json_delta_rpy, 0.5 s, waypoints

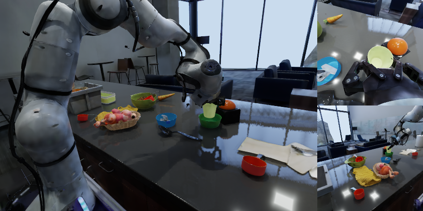R 684 -176 108, 66 29 -70, 40 -92 0, 74. Camera -110 -521 436, 70 62 -34, 64 -76 -7

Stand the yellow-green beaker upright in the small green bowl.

{"arm": {"position": {"x": 6.1, "y": -3.0, "z": -40.8}, "rotation": {"roll": -0.2, "pitch": 0.3, "yaw": 0.2}, "grip": 0.40}}
